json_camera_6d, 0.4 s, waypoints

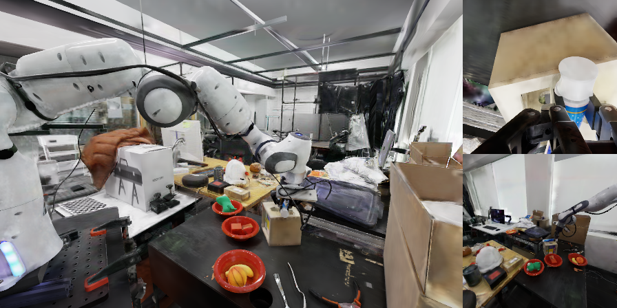R 224 236 788, -2 88 48, -99 -10 14, 24. Camera 558, 0 -98 -20
{"arm": {"position": [0.224, 0.236, 0.788], "rotation": [-0.168, 0.472, -0.866, -0.986, -0.095, 0.139], "gripper": 0.024}}

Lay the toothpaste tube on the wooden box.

{"arm": {"position": [0.221, 0.237, 0.787], "rotation": [-0.165, 0.467, -0.869, -0.986, -0.098, 0.135], "gripper": 0.000}}
